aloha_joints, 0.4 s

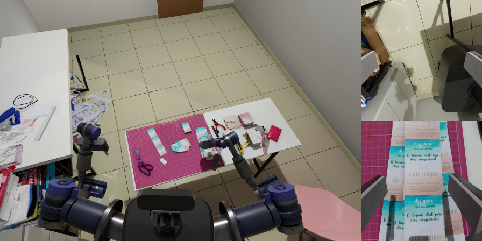R joints 122 -73 -106 -94 20 89 18, 549 -208 51, 48 17 -86, 28 -96 -3, 61. L joints 58 81 -92 -108 -12 140 -19, 415 485 125, -1 2 -100, 1 -100 -2, 90. Camera -157 -42 1381, 55 1 -83, 2 -100 0
[1.021, 1.412, -1.607, -1.882, -0.216, 2.435, -0.340, 0.99, 2.135, -1.271, -1.851, -1.645, 0.350, 1.560, 0.308, 0.68]

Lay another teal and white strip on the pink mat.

[1.025, 1.415, -1.604, -1.886, -0.214, 2.436, -0.342, 0.99, 2.112, -1.263, -1.858, -1.625, 0.350, 1.519, 0.303, 0.66]
